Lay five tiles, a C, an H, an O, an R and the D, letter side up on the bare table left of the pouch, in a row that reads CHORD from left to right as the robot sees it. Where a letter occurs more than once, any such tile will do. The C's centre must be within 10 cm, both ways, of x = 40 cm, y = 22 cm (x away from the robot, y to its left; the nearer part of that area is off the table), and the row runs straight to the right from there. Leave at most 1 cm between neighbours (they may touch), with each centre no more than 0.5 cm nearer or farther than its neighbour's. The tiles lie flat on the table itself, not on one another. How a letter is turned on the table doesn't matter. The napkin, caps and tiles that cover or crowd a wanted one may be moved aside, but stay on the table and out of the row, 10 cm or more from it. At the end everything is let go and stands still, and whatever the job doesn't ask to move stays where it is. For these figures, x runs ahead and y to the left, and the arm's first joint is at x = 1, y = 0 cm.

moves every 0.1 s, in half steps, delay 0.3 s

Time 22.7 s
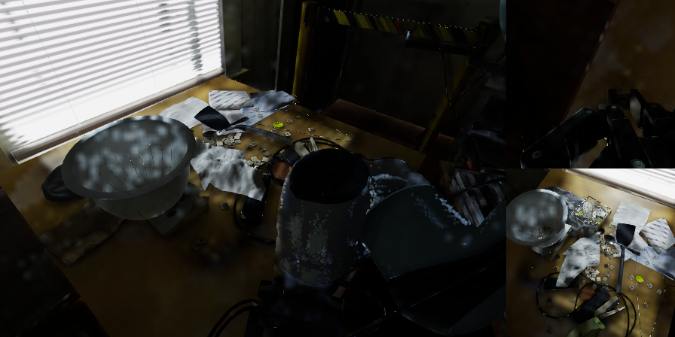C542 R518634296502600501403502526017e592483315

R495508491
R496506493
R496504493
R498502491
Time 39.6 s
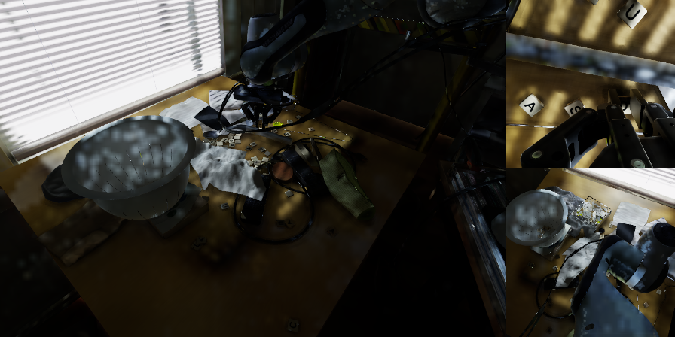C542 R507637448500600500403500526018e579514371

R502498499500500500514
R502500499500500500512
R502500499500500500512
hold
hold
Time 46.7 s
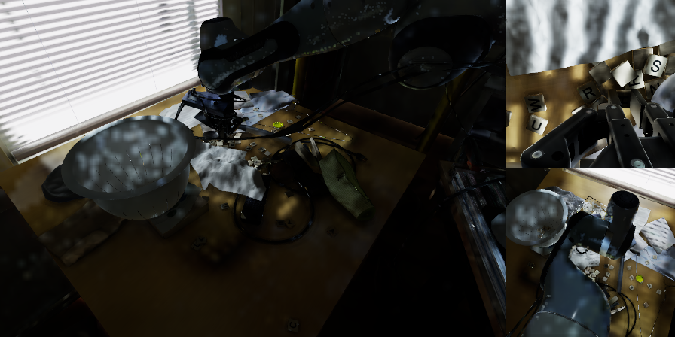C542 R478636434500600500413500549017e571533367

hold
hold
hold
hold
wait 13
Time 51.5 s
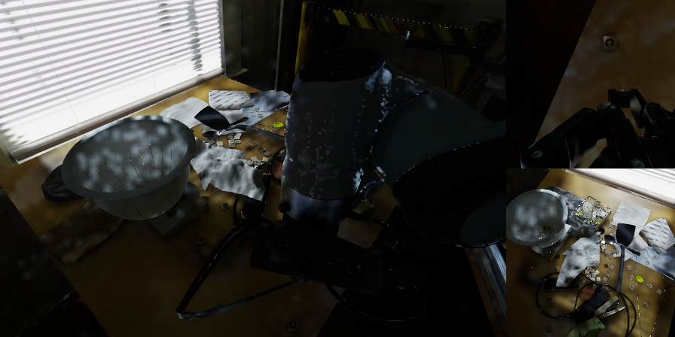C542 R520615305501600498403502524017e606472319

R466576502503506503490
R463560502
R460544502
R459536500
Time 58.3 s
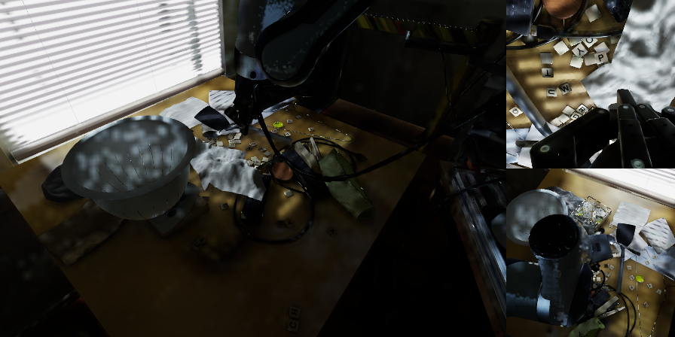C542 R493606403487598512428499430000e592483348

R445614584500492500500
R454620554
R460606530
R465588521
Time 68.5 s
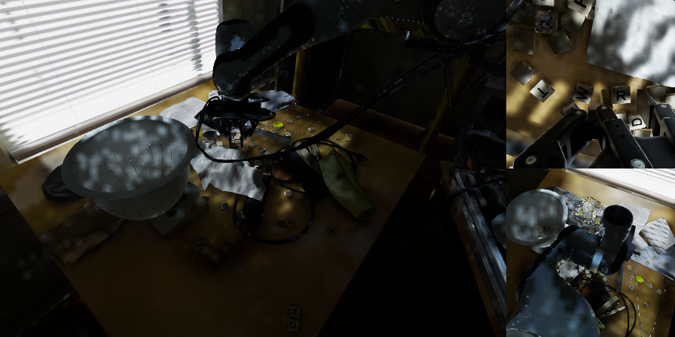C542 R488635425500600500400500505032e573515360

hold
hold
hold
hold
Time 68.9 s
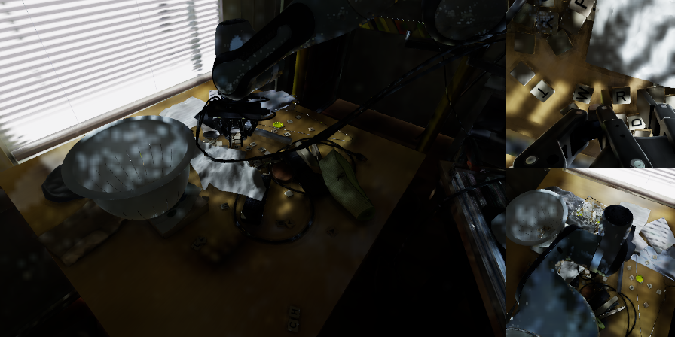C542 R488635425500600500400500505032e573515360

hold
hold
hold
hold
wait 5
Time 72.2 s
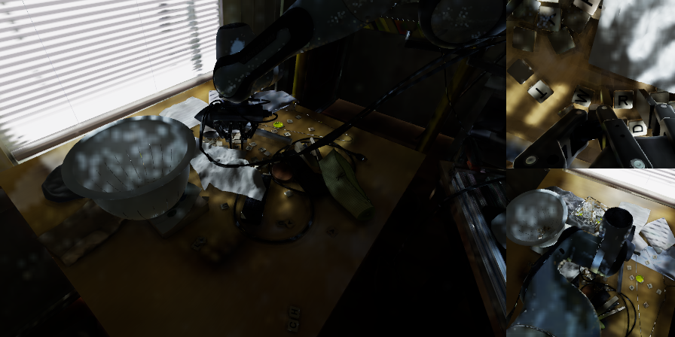C542 R488637425500600499400500500032e573516361

R503500500502500499468
R503500500502500499468
R503500500502500499472
R503500500502500499481
R502500499500500500483
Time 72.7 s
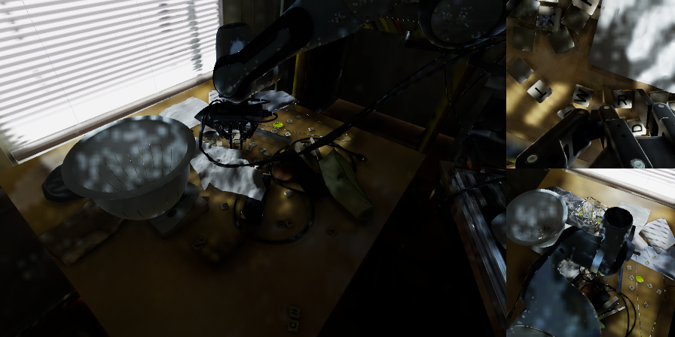C542 R488637425500600499400500500023e573516361

R502500499500500500483
R502500499500500500483
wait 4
R502488499
R502476499
R503440497
R503406495
R512372474
R525352451497504497490
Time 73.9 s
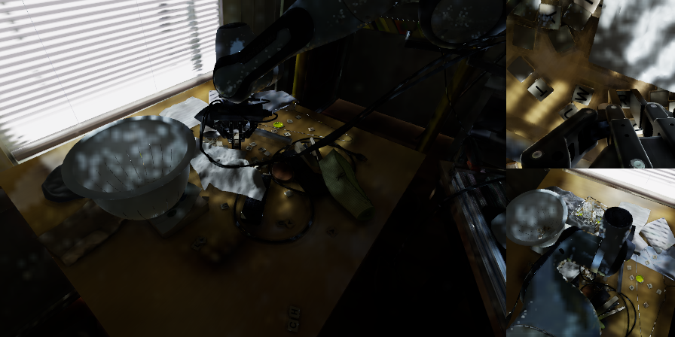C542 R488636425500600500400500499017e573515361

R543364408496508495490
R558386372496510495490
R576426334495514494490
R586456312496514495490
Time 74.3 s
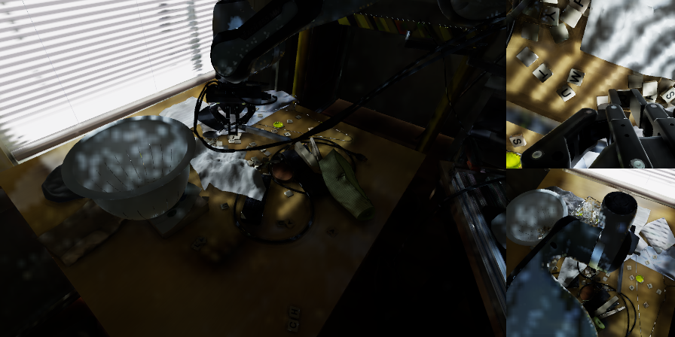C542 R486621424498600501400498499017e576507358

R591478306497516497490
R594488306499518498490
R595488310499520498490
R593484314497520500490
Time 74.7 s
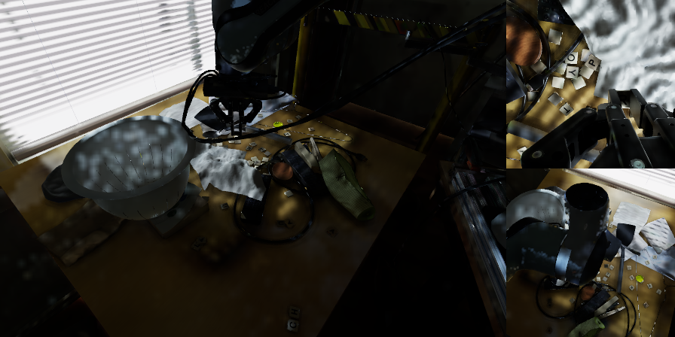C542 R490611402500600500400500503017e583492347

R591482318498520501490
R589480322498520501490
R588482324498520501490
R585482326498520501490
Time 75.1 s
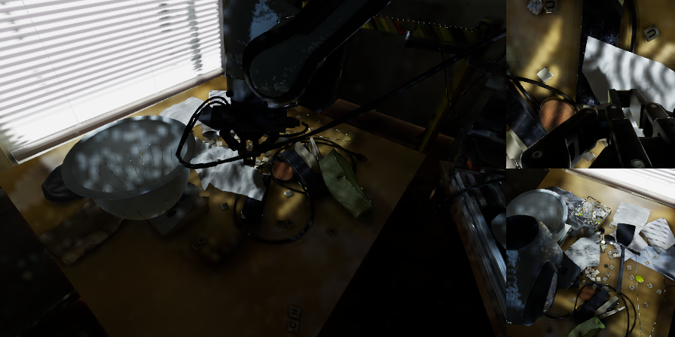C542 R499611373501600501401501510017e592481335

R582486329498518501490
R577490330498518501490
R572512345497516503490
R563534360497514503490
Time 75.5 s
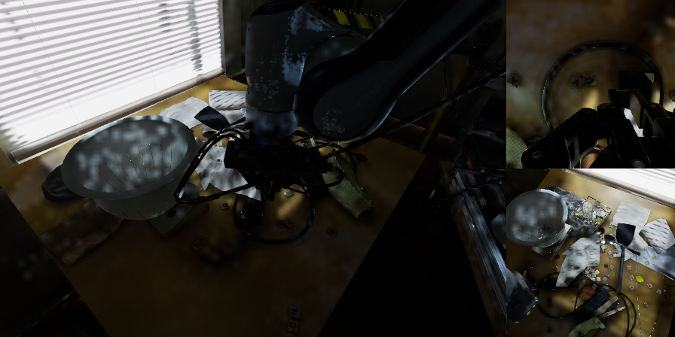C542 R509611345501600501402501518017e601474328

R552564400497510500490
R539586431499510498490
R522594467499508498490
R508596488499510498490
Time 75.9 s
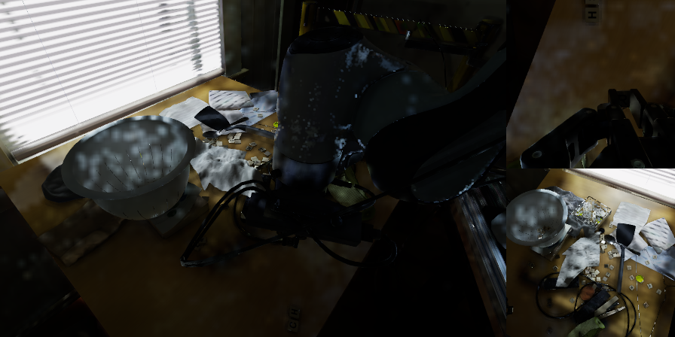C542 R518614319500600501402500522017e606472323

R502582499499508498490
R495568504497506500490
R491550505
R488538505
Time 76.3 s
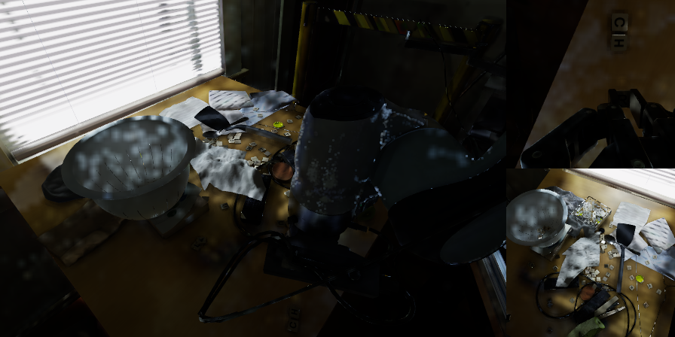C542 R523626312500600501403500523017e602475318

R488526505
R487522503
R487516503
R490514503
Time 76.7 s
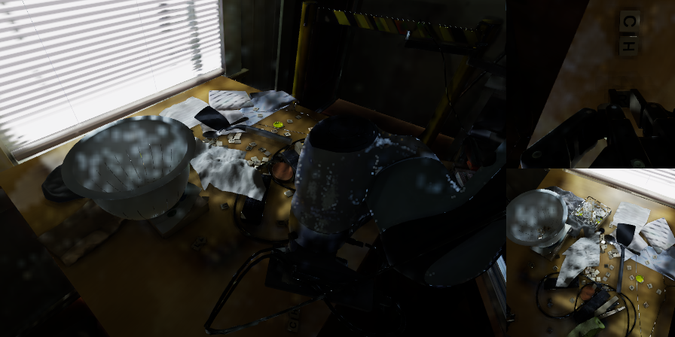C542 R524634312500600501403500524017e596479316

R490510503
R491508505
R491506505
R491504505
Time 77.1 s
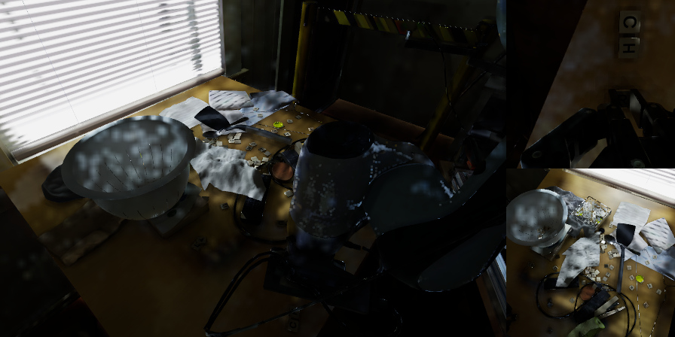C542 R523635312500600501403500524017e595480315

R493504504
R496504501
hold
hold
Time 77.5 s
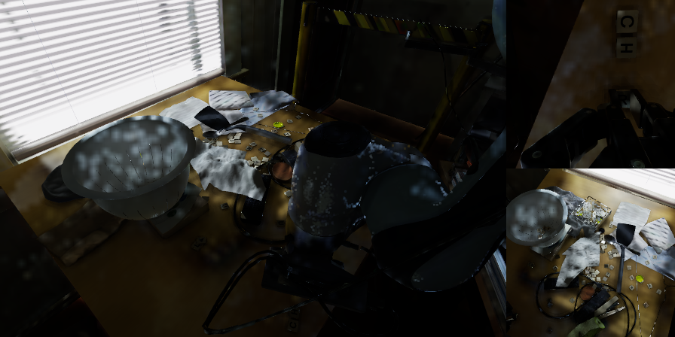C542 R522636312500600500403500525017e594481315

hold
hold
hold
hold
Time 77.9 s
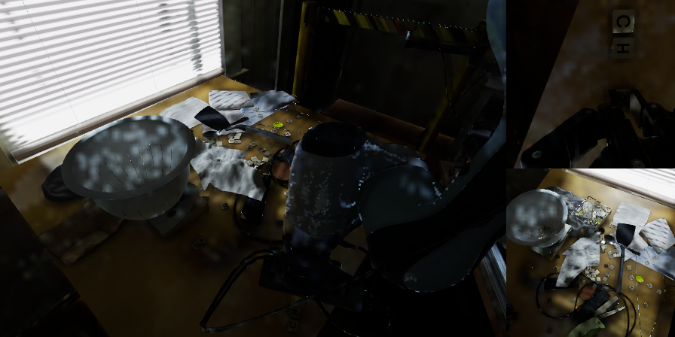C542 R522637312500600500403500525017e594482315

R501498502500502500514
R501498502500502500512
R501498502500500500512
hold
R501500502
hold
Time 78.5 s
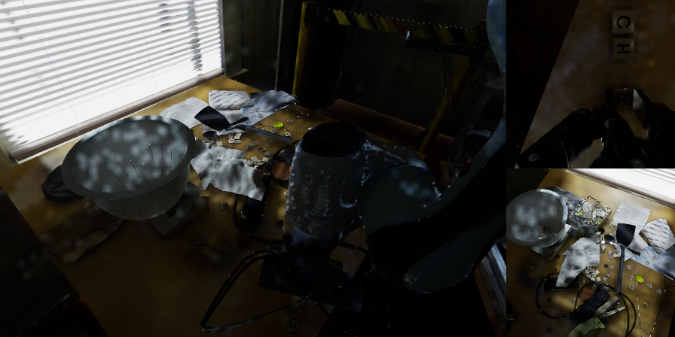C542 R522637312500600500403500526027e594482315

R501488502
R501476502
R501440502
R503404503
R498370523504492499500
R497348541504488499500
R489364581507484499471
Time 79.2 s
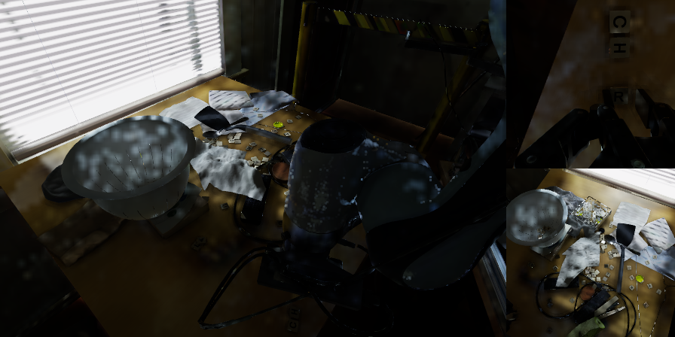C542 R521634313500600499403500526029e595480316

R484388612507480499471
R474430648510472500474
R464464670512466498484
R454486683514462499493
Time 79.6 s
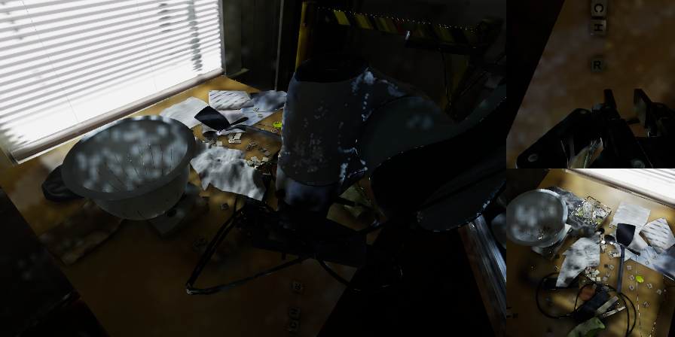C542 R517616319499600501402499519021e605473321

R448498685514458499500
R443504685516456497500
R438510683516454497500
R436512683517454496500
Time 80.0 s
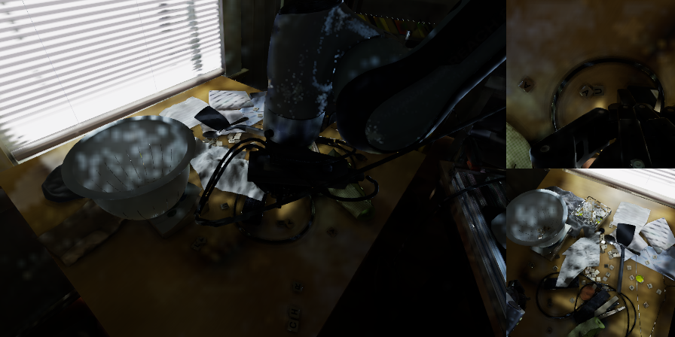C542 R512608344497600504400496504000e606471329

R433512683516454497500
R429512681516456497500
R426512678514456499500
R425512676512460498500
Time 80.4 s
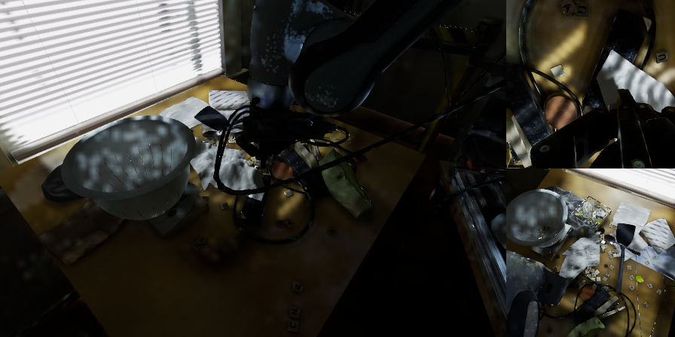C542 R504607372494599509402496482000e599475335

R424514675510462497500
R424522675509466498500
R422528673507470499500
R426556652504478499500
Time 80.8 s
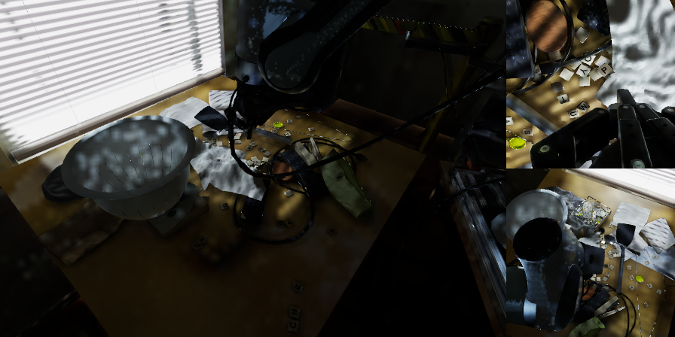C542 R496607400491598515408498462000e591482343

R432580634503484497500
R443602591502490496500
R452614561500494497500
R460606530
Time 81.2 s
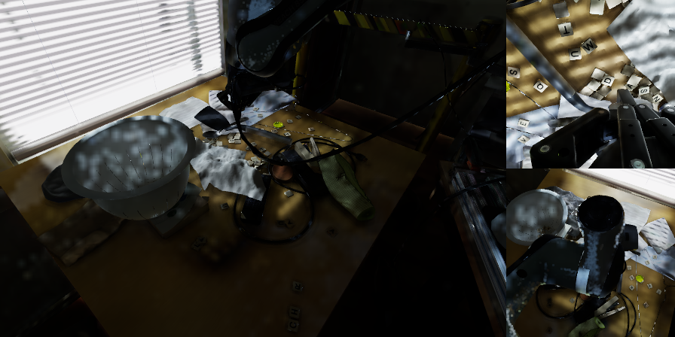C542 R489610426489598517414499450000e583493354

R466590512
R472564507
R474546506
R478530508
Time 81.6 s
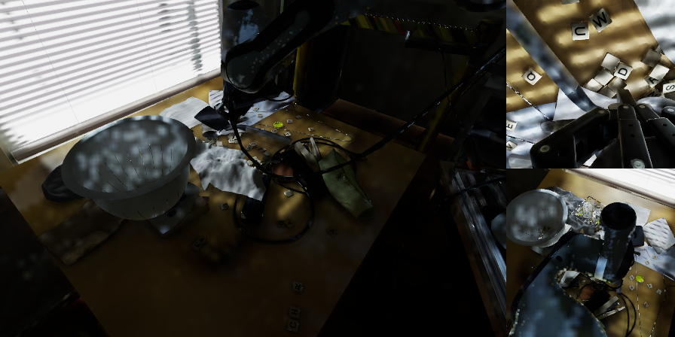C542 R485625435491598516415501448000e577507361

R481522508504498505500
R482516507
R484514506
R485510504
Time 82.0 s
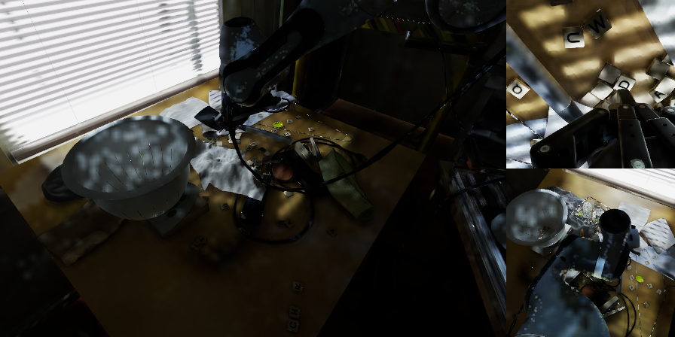C542 R484632435491598516415501448000e575513363

R485508504
R485506504
R485506504
R485506504
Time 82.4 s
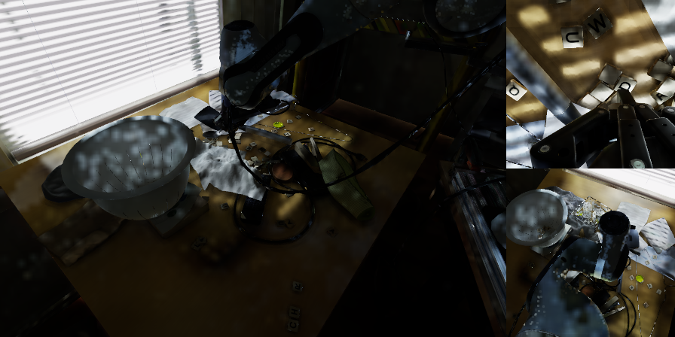C542 R484634436491598517415501447000e574514363

R487506503
R491504502
R496502501
hold
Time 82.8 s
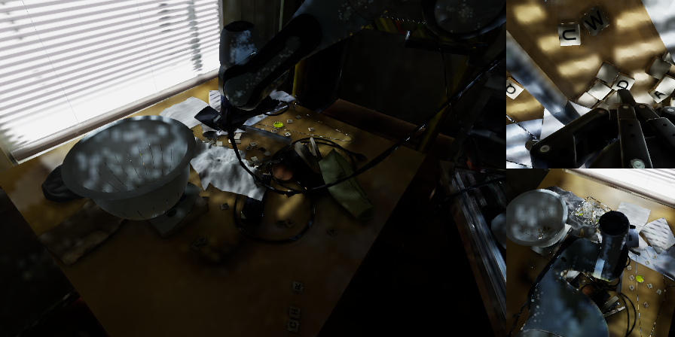C542 R482634436490598517415500447000e574515363

hold
hold
hold
R502504499
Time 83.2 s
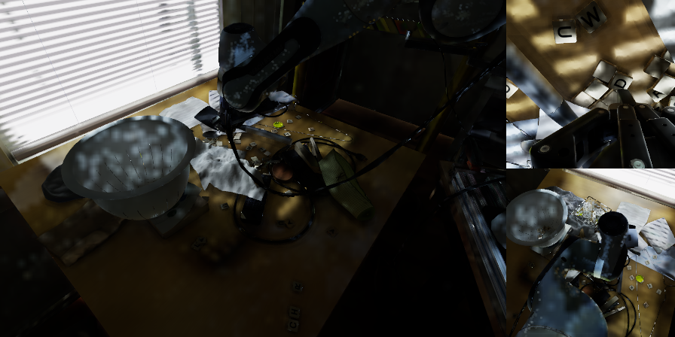C542 R482635436489598518415500447000e574516363

R503508497
R503514497
R503518500
R503514500
R501508502
R502506499
R502506499
R502508499
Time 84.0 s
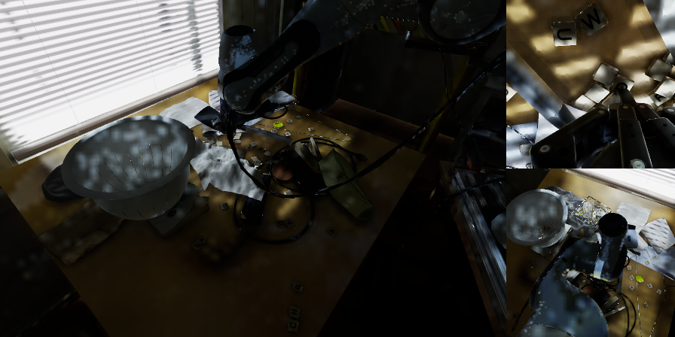C542 R482636436489598518415500447000e574517363

R502506499
R502506499
R502506499
R502506499
R503506497
R505506496
R510506490
R513506484
R521506475
R529506466
R537506457
R543506449
R550506441495500494500
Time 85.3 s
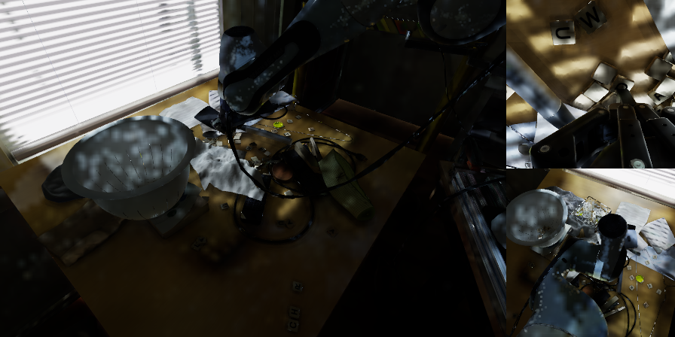C542 R481636436488598518415500447000e574516363

R554506437495500494500
R557506437494502492500
R560506438494502492500
R563506438494502492500
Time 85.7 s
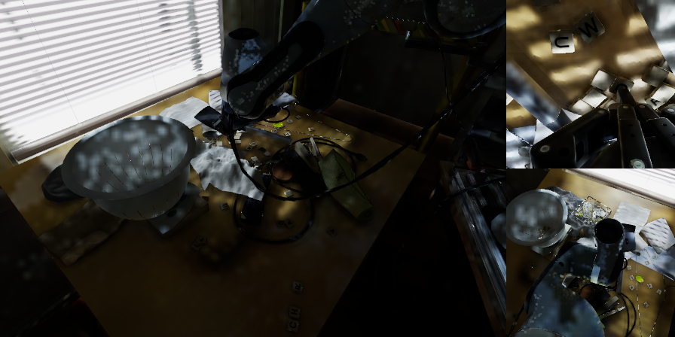C542 R482636434486597520416499446000e574514362

R564506439496502493500
R561506445496502493500
R557506450496504493500
R551506458496504493500
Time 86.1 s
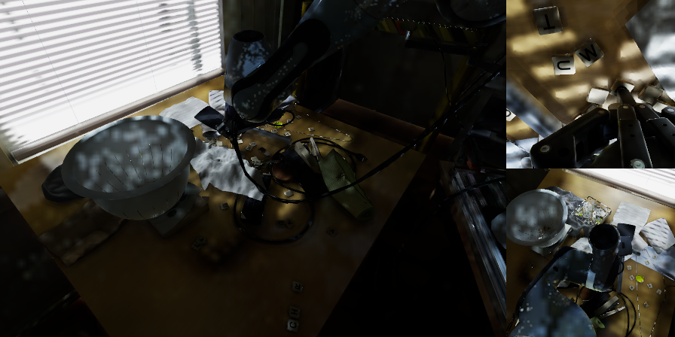C542 R485636429486597519416498446000e575510360

R547506466496504493500
R544506472496504493500
R541506474496504493500
R539506475496504493500
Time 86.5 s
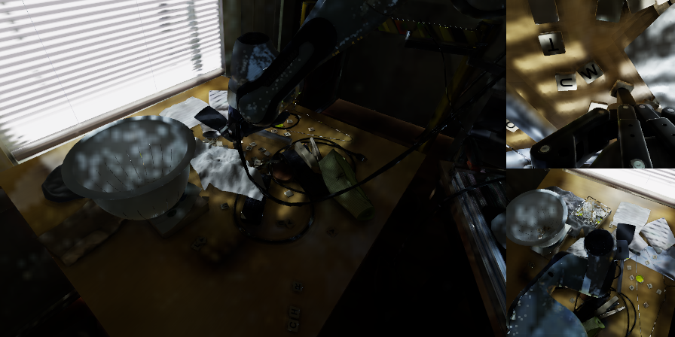C542 R487636426486597519416498445000e575508358

R538506477496504493500
R538506477496504493500
R538506477496504493500
R521496488496504493500
R503486500496504493500
R503480500496504493500
R503472500496504493500
R504468502491520492530
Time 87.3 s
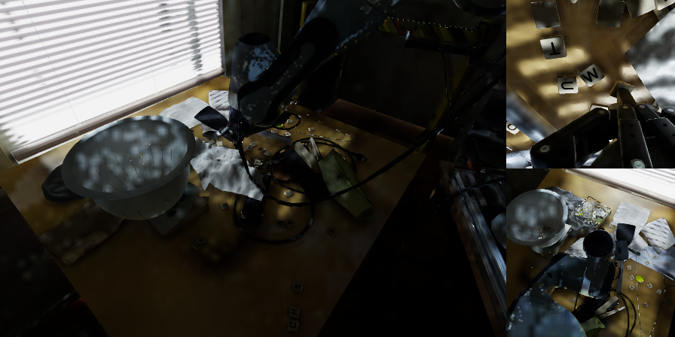C542 R488636425486597519416499445000e576507358

R506466501485536491530
R506474501478556489527
R504484502473570489518
R501498502471572487509
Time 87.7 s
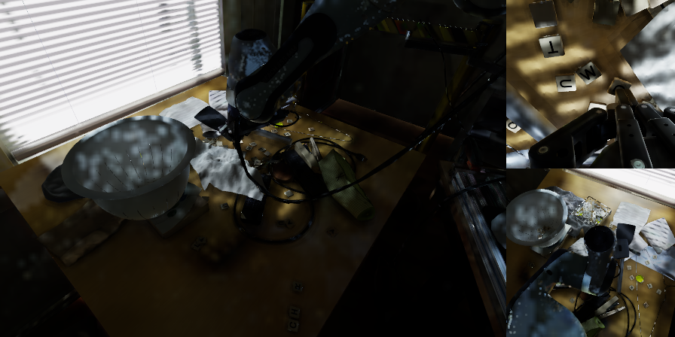C542 R488635425489598516414499448008e576507358

R499508506474570488500
R498510507484550490500
R498508507491530492500
R498500504496516493500
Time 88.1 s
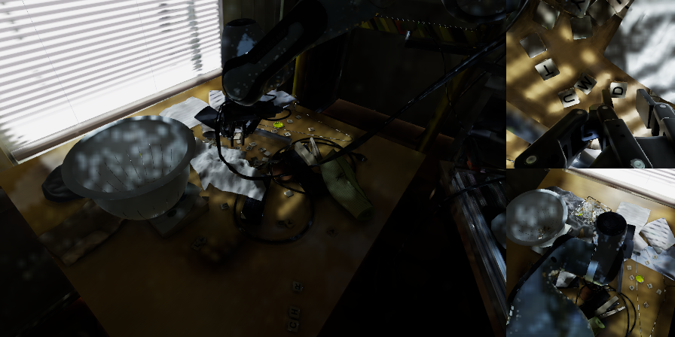C542 R488633424496600505403497477030e575509359

R500492500498510494500
R502486499499508496500
R503482500499508496500
R506482501499508496500
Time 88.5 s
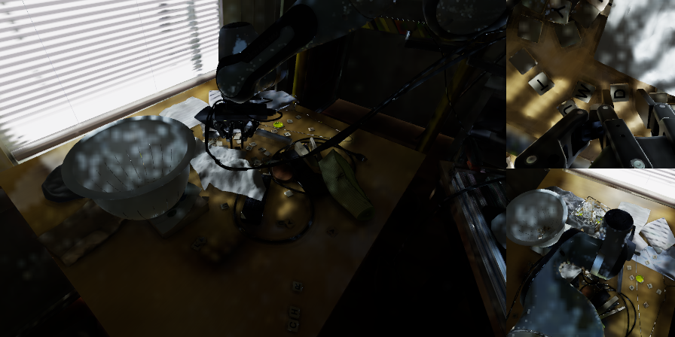C542 R488637425498600500400498491030e574514362

R506484501499506496500
R504488499
R504492499
R503496497
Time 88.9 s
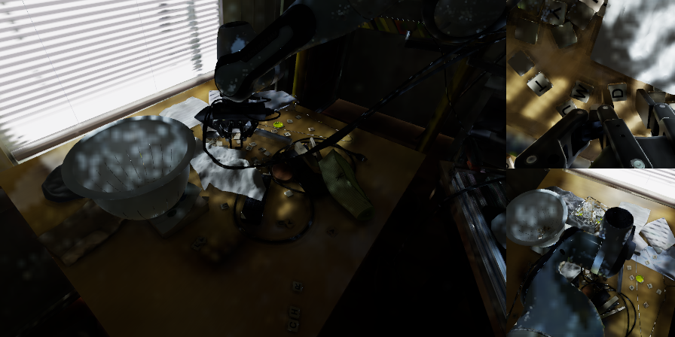C542 R488636425499600499400499494030e573515362

R503498497
R503498497
R504498499
R504500499
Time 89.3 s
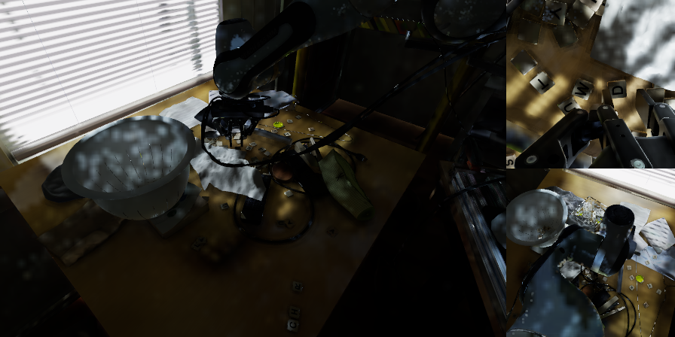C542 R488635425500600499400500495030e573515362

R504500499
R504500499
R504500499
R504500499
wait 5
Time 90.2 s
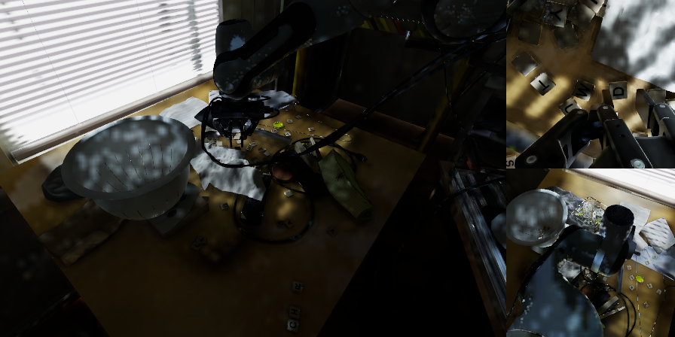C542 R488635425500600499400500495030e573515361

hold
hold
hold
hold
hold
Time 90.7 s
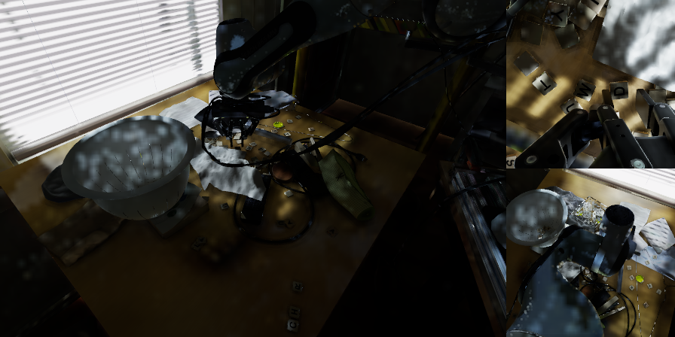C542 R488635425500600499400500495030e573514361

R499506498501488502500
R499510496501480502500
R499510496501482502500
R499510496501480502500
R499510498501480502500
R498508501501484502500
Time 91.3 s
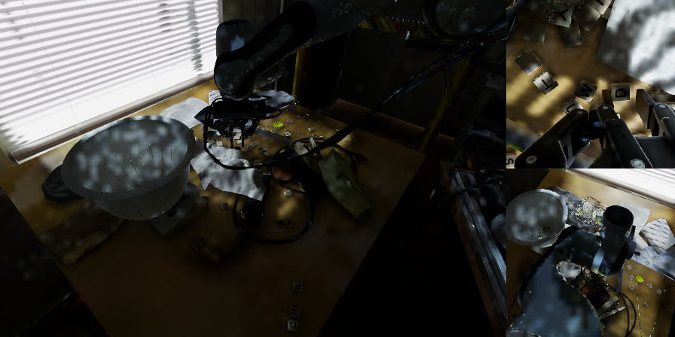C542 R489635425501600499400501491030e573514361

R497504503500490503500
R497502505500494503500
R497502505
R495502504
